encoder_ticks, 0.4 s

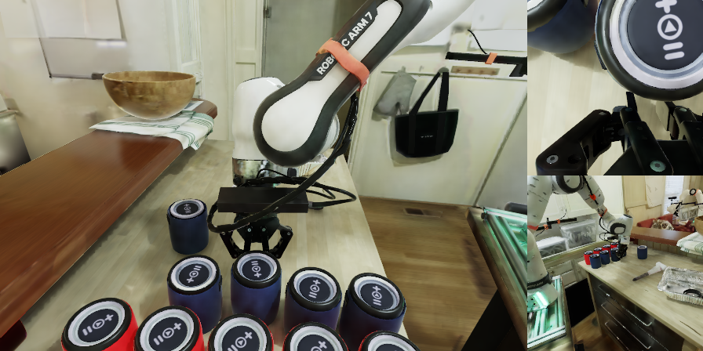R joints 16 35 5 -109 22 140 66, 549 269 35, -16 26 -95, 88 47 -2, 23. Camera 372 624 440, 38 -80 -45, -89 -45 4
2235,2451,2108,803,2293,3639,2795,23

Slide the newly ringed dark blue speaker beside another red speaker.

2255,2444,2115,789,2305,3668,2823,22
